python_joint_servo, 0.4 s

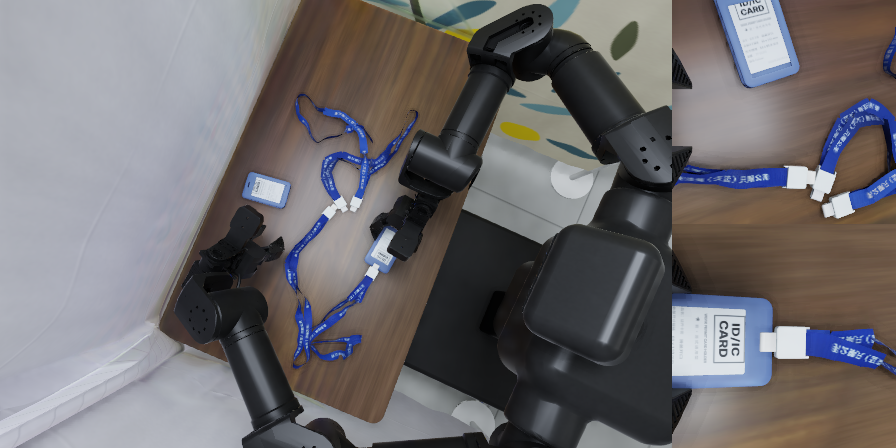R joints -67 -45 90 -131 -68 64 -3, 276 -20 13, 2 37 -93, 100 -6 -1, 66. L joints -87 33 -96 -69 28 20 -69, 538 98 106, -7 -39 -92, -99 17 1, 41. Camera 364 99 1110, 5 -9 -99, -90 -43 0
right.servo_j([-1.162, -0.794, 1.566, -2.286, -1.190, 1.115, -0.045])
right.gripper.move(0.066)
left.servo_j([-1.525, 0.584, -1.669, -1.209, 0.494, 0.356, -1.207])
left.gripper.move(0.041)

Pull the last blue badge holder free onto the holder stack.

right.servo_j([-1.226, -0.865, 1.472, -2.314, -1.231, 1.168, 0.039])
right.gripper.move(0.055)
left.servo_j([-1.530, 0.613, -1.643, -1.430, 0.559, 0.502, -1.119])
